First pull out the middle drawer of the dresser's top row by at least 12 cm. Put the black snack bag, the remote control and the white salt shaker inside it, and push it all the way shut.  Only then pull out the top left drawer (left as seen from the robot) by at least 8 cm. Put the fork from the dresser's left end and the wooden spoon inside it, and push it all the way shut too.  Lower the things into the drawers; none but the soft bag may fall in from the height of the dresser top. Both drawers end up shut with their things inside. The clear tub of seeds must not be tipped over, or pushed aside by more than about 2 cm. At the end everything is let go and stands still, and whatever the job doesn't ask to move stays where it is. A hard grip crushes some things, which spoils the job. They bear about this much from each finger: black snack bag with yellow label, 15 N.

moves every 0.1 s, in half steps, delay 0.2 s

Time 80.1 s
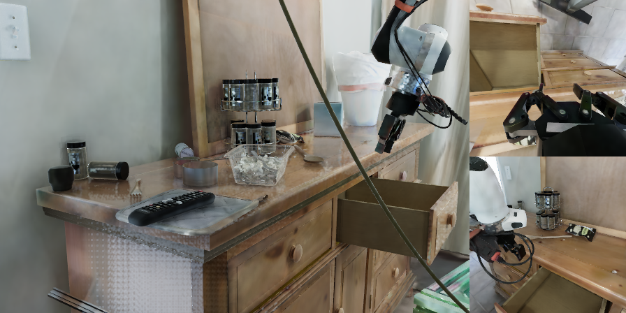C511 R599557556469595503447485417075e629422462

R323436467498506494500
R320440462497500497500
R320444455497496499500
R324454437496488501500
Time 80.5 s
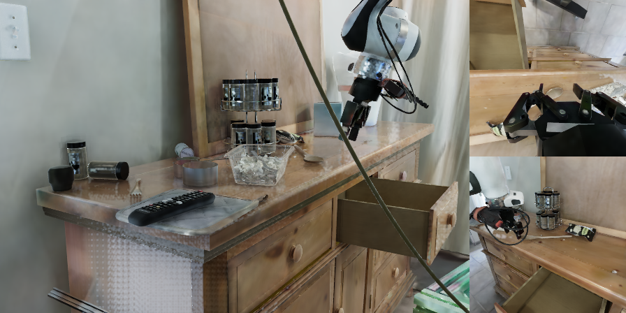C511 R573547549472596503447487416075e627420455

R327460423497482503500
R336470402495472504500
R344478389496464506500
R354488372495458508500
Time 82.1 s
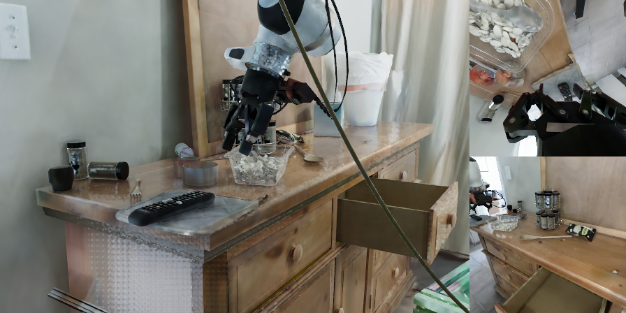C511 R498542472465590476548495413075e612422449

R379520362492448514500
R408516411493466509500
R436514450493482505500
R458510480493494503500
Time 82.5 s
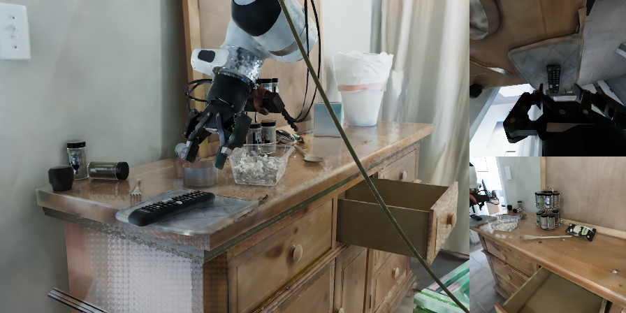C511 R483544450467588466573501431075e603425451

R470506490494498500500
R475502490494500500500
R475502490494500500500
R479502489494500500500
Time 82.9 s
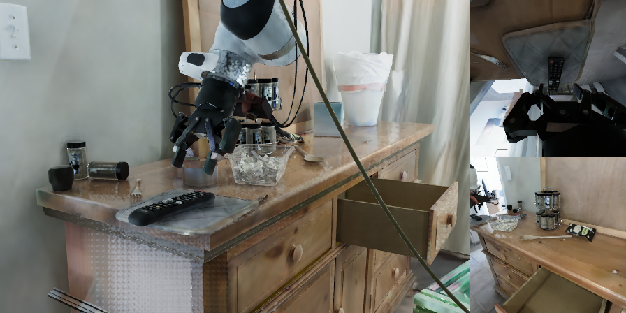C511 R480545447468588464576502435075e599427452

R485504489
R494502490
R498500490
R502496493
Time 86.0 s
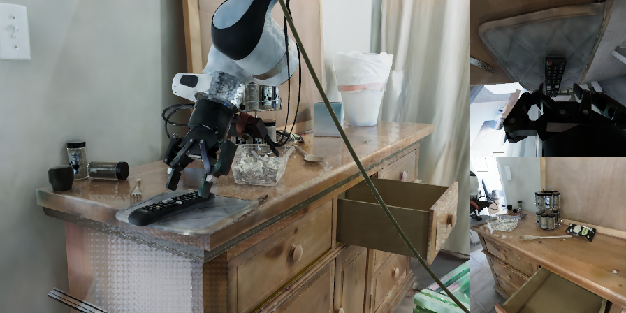C511 R478555441470587461577499437075e592431455

R466516494
R470508499
R471506498
R478508498
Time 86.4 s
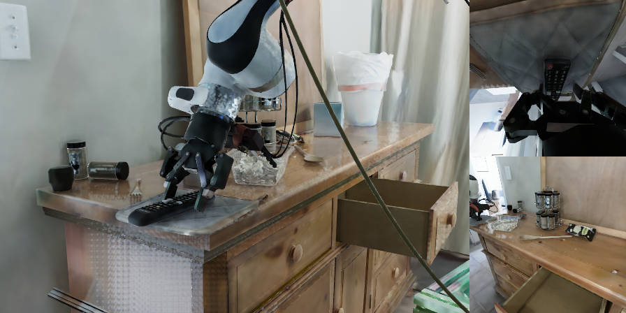C511 R476560440470587461577499437075e588434456

R484510498499500503460
R491508499500500500460
R496504500500500500460
R500500500500500500460
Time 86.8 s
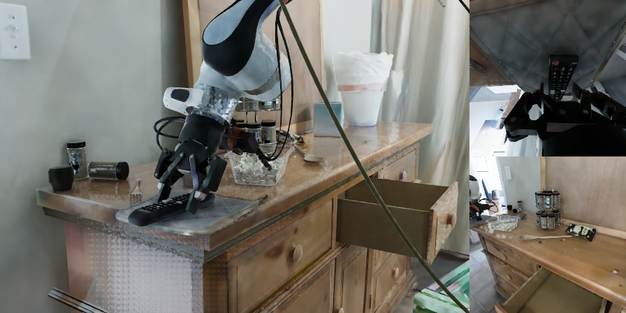C511 R473561439468587461577500436068e586435456

R503498501500500500460
R506500500500498500460
R506500500499498498460
R506500500499500498460
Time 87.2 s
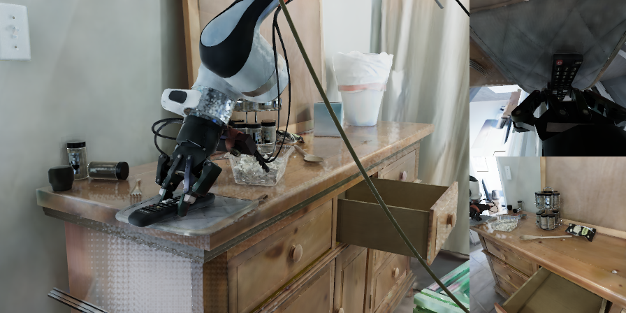C511 R472561439468586461577500436042e585436457

R506500500499500498460
R506500500
R506500500
R506500500
R506500500
R506500500
R506500500
R512454510
R518410519
R528370539504502499490
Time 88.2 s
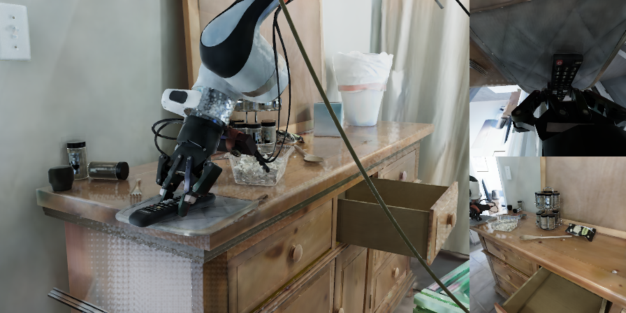C511 R472561439468586461577500436042e586435457

R536346555506508498490
R554362580513516495490
R568388600517524494490
R584426629522534490490
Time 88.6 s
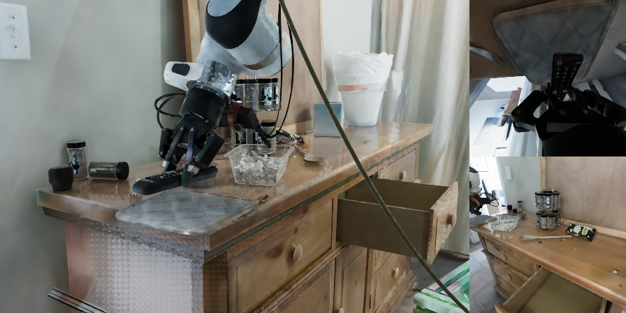C511 R474546444468586461577500436042e594430455

R593452647525542486490
R598468660527546486490
R597470664527548487490
R597470664528550489490
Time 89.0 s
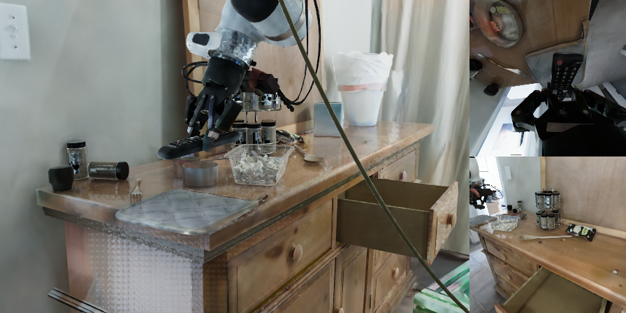C511 R484536464468591476566503425042e606424451

R596470662527550492490
R603472656526550494490
R607474652522550496490
R618478641519548499490
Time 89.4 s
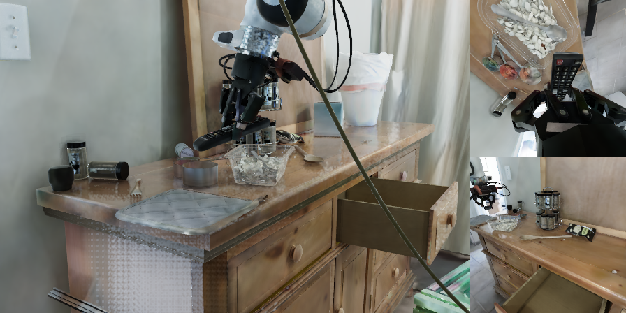C511 R500534490473596495547508412042e615421449

R624482634515548501490
R635486624512546504490
R641490615510544505490
R648494602507542506490
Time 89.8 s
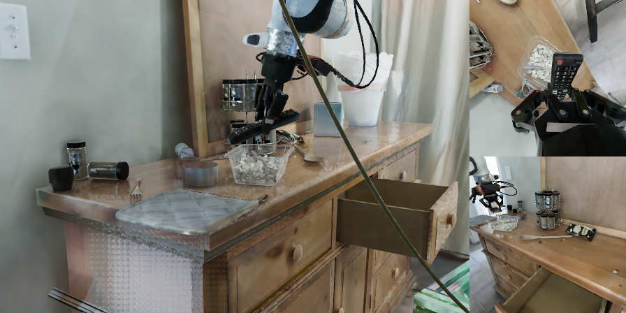C511 R519534512478597507526513404042e621420448

R654498593505540509490
R655500586504538509490
R657502581502536510490
R657502581501534513490
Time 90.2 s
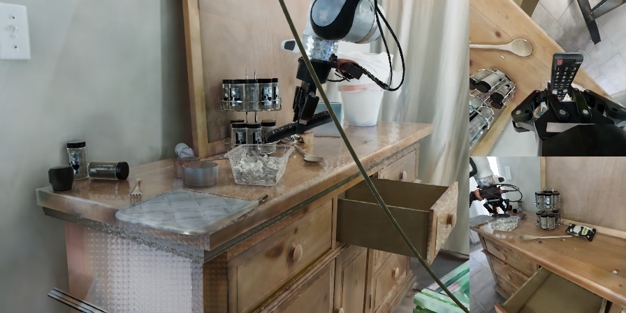C511 R543537528480597512504513401042e628419445

R656502582499534513490
R654502582499534513490
R654502584501534513490
R653504587501534513490
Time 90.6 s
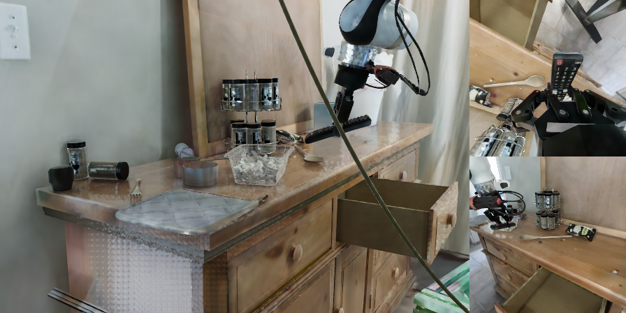C511 R569540540481597512485510402042e634419444

R651504588500534511490
R653508591500534511490
R653512598499532509490
R649520604497532508490
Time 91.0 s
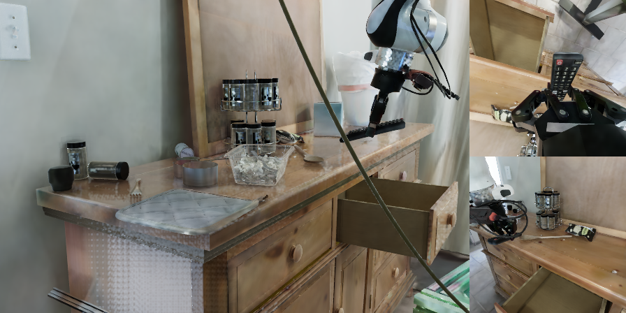C511 R595543551479597513466506406042e637419446

R646528607496530506490
R623554603496524506490
R604576597498520505490
R571612591500512504490
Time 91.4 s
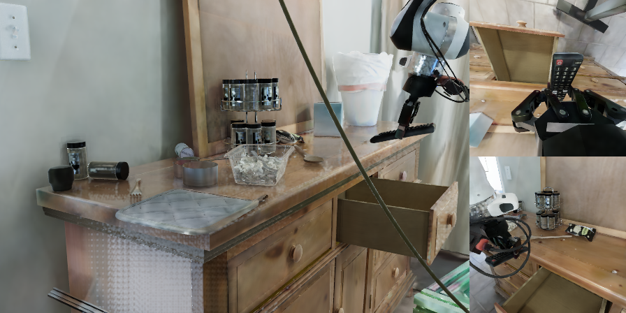C511 R619547561477596515450502414042e637420454

R548640586503508501490
R521666588506502500490
R503682591509500501490
R473682598512498504490
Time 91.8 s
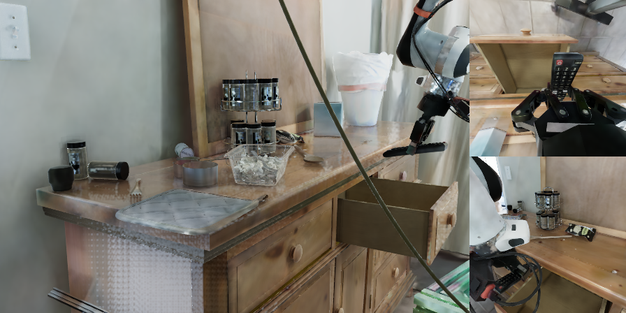C511 R629562569472595515443497418042e630425472

R451676607515498505490
R429660615518500508490
R412648622520500512490
R417636613520500512490
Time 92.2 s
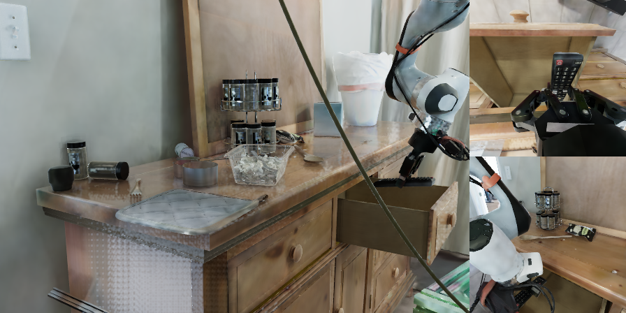C511 R623588577467593518443496418042e624439495

R431630604519500510490
R459616584515502505490
R479604568513502501490
R495594553510502498490
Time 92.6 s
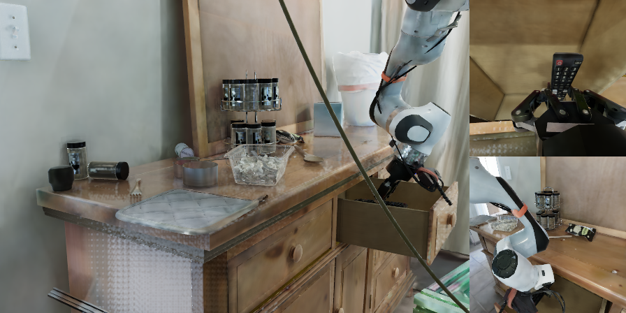C511 R609608588459588523444496418042e622456510

R502586544510502498490
R506560538509502496490
R507536534509502495490
R507514529509500495490
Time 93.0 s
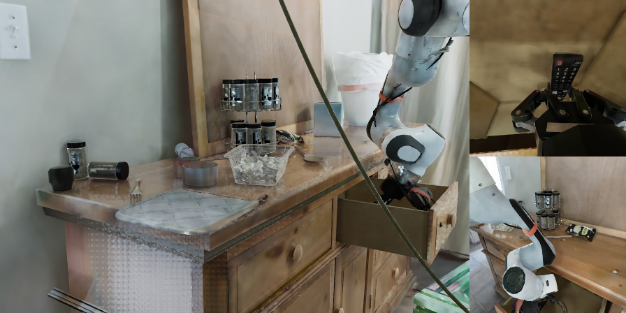C511 R606621591457587525443496418042e622468516

R506502528509500495490
R505500524506500493524
R506502521506500493524
R506504515504500494524
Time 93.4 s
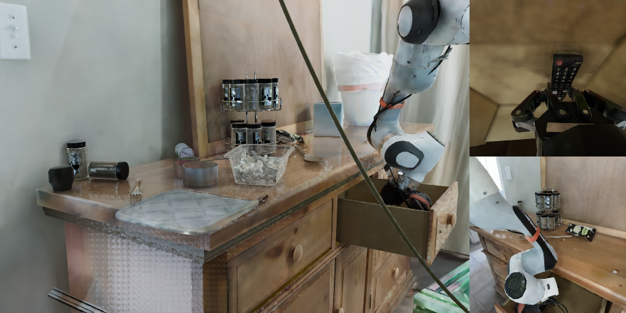C511 R606624593457586526443497418042e623472518

R504506509503500497516
R503508503501500497508
R503508501
R503506501
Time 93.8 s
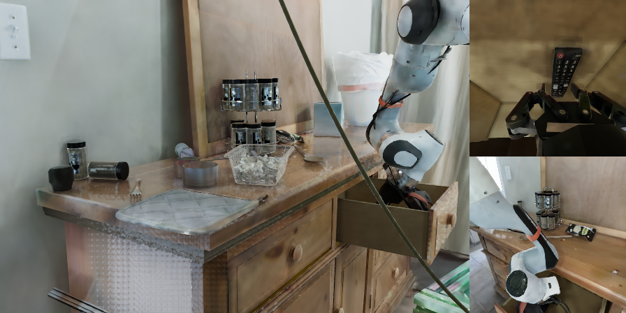C511 R607624595458586528443499418066e623472518

R501504502
hold
hold
hold
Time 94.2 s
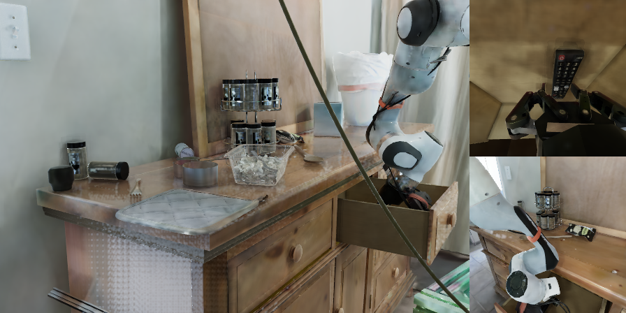C511 R607625595459587528443500418066e623473518

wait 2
R503458497
R504416494499500496500
R512368487495500493500
R520330473490500491500
R532306456487502488500
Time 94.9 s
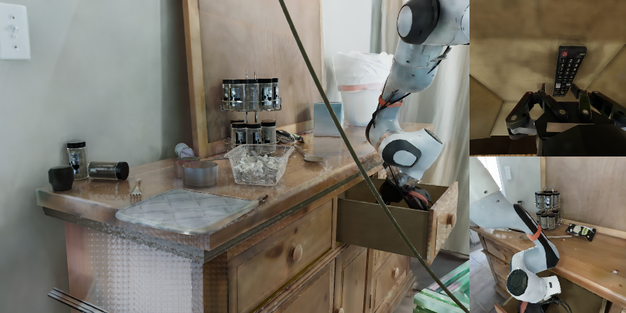C511 R608621597460587529443501418066e622470517

R540298437484502485500
R545300423481502484500
R546304414477504485500
R537316407478504487500
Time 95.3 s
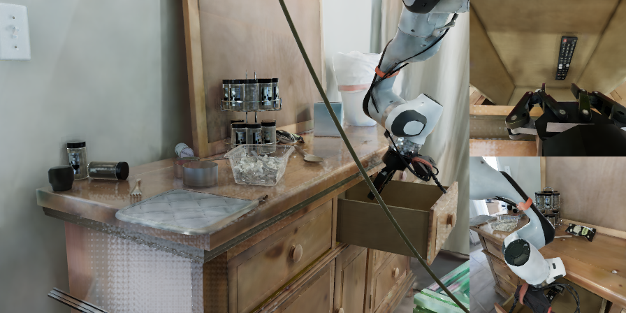C511 R613596599467590527444504417066e621453507

R530330405477504490500
R504354398479504491500
R483376393482506492500
R443404385485506495500
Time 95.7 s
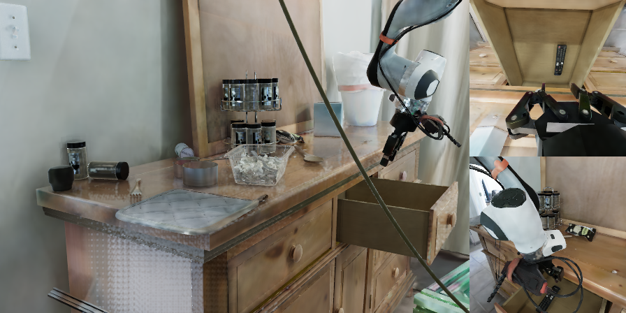C511 R620570594476595522445505417066e621436490

R415426378488504496500
R385442368490504497500
R371448365494504496500
R365450365497506497500
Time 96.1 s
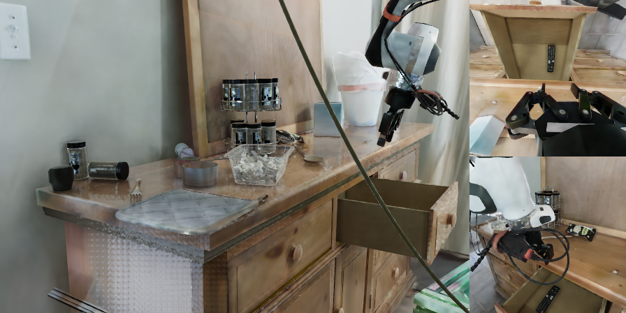C511 R611555583481596518445505417066e623426475

R361450367499506496500
R364450370501506497500
R368450375502506495500
R374450377502506495500
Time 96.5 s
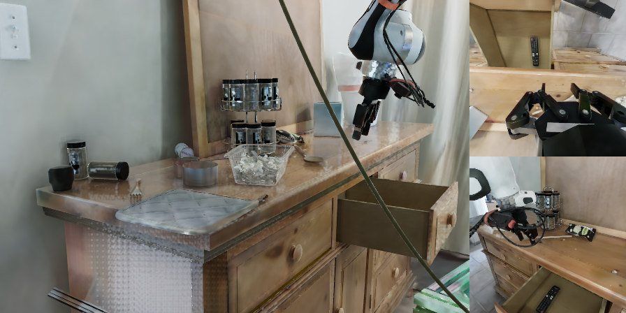C511 R588547568483597517445505417066e626422462

R375452381502506495500
R378454384500508494500
R382458387499508492500
R378464399499512492500
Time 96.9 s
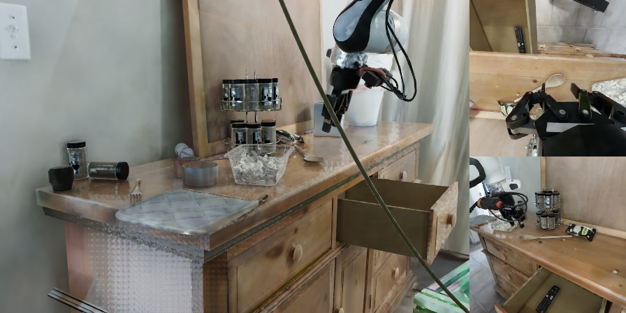C511 R563539553483597520446508416066e628420453

R373466416502516493500
R364478447505524496500
R356492472506532498500
R349514509507540502500
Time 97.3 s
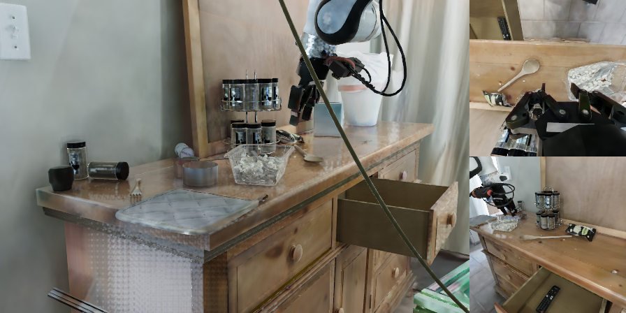C511 R539533537483596523444509418066e626420449

R345532536508546503500
R346548568509552507500
R347558587511554511500
R348564601514558514500
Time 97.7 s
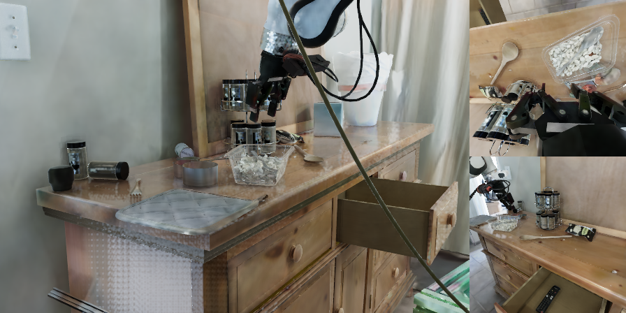C511 R515531535483594530431510429066e615422455

R347566610516558515500
R348564616519560516500
R346562619519560516500
R362556611518556514500
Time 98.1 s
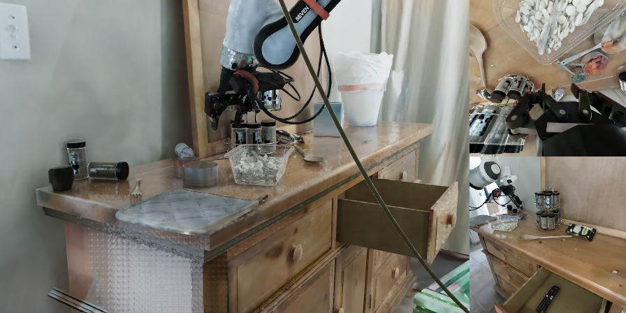C511 R492538546482590539414505449066e597432468

R375548604520552512500
R421532579517538504500
R458518559515526499500
R490504542511516496500
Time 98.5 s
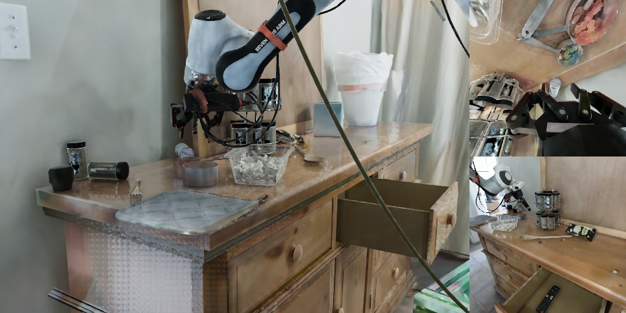C511 R470546557483587547405498470066e580447474

R510496532509514495500
R519494527509512495500
R523496521508510493500
R518500514506508493500
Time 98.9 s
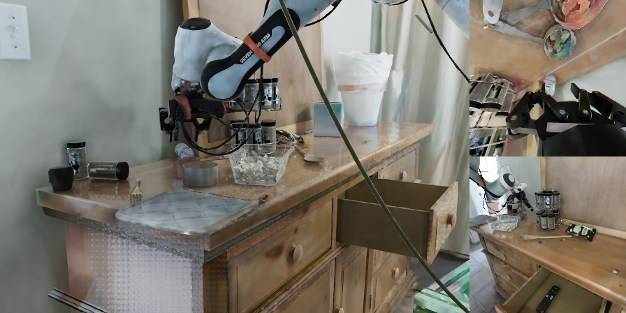C511 R465548561484585550403497475066e574455476

R513502506503506497500
R505504502
R502504499
R502502499
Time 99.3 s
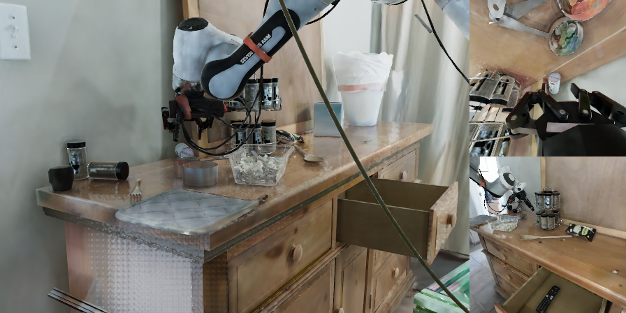C511 R467547563488584553402500479066e574455476

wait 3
R496524517500494500500
R491550533499488498500
R489564543500488500500
R482570548499486503500
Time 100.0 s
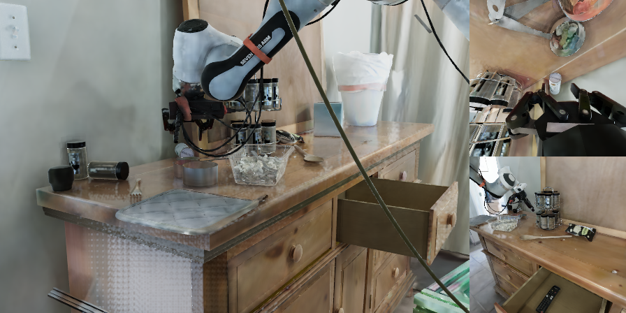C511 R468549564489584554402501480066e573456476

R478566549499488503500
R476558548499490503500
R477536535500490504500
R478520521500492504500
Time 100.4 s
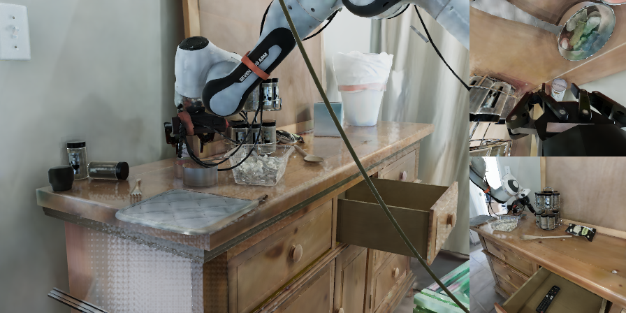C511 R468558569490584553403502477066e571462479

R481506512500492504500
R484498508498492505500
R487498505497492503500
R489500504497492503500
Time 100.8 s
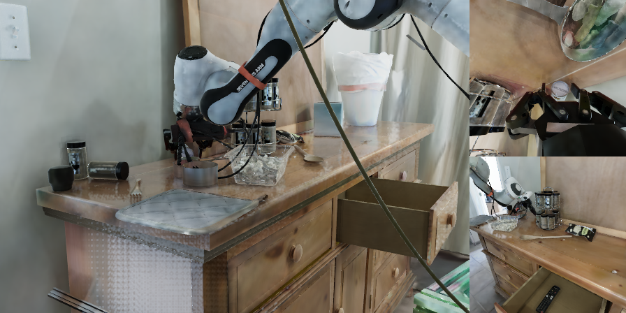C511 R466562572489584554403502477066e569467481

R493504503497494503460
R494506502497496503460
R497506499496498501460
R499504496498500501460
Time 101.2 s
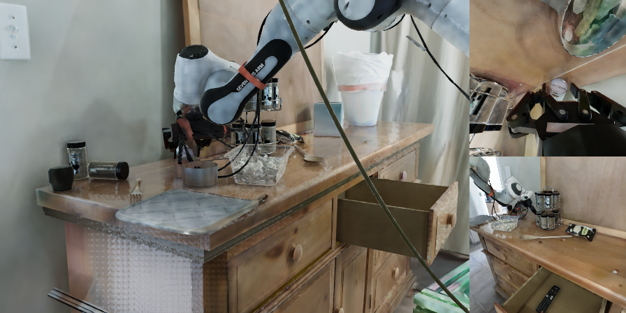C511 R465562573487583554403501474058e569467482

R499502496498500501460
R499500496498500501460
R499500496500500500460
R499500496500500500460
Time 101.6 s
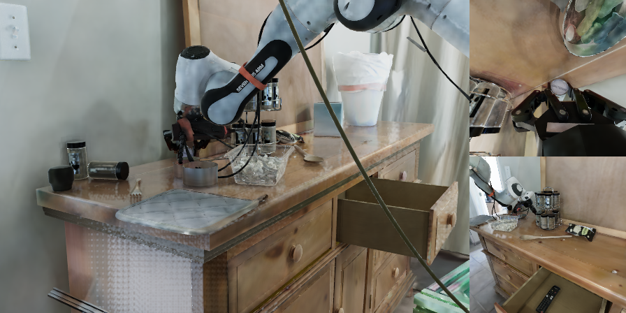C511 R465562573486584553404500474041e570468483

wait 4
R504470477
R508440454
R518410431
R534388416499500496490
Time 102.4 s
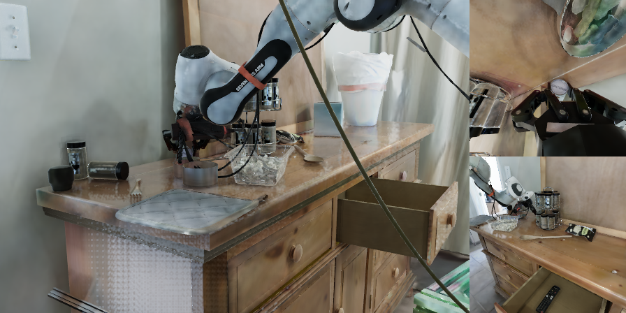C511 R464562572485584552404500473041e570466482

R566382404495494493490
R595386397493490488490
R639402387488478479490
R670416379480466471490
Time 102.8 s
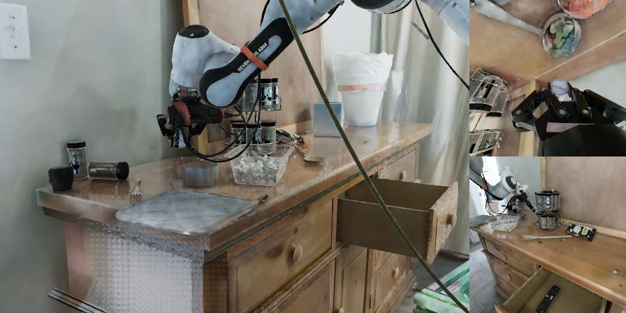C511 R462549562482584551405498469041e574456477

R700430380477458468490
R718438387477454468490
R734452412481458473490
R744464432484462476490
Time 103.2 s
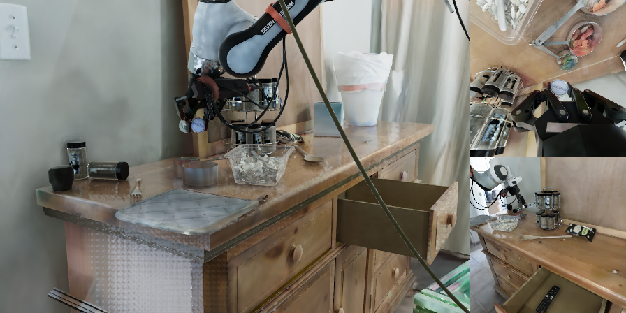C511 R478538548482590540412504452041e588439471

R745482468489470483490
R739492496492476490490
R726502520497484497490
R717506535498488501490
